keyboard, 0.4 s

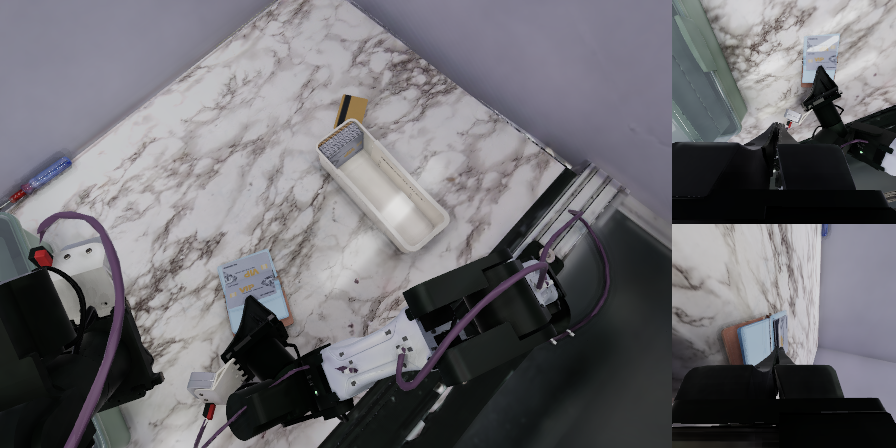R -147 715 86, -68 41 61, -15 -89 43, 0. L -227 508 4, -14 91 39, 95 1 32, 0. Camera 752, 0 95 31, 100 0 0

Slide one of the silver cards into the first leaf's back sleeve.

R> f3 x1
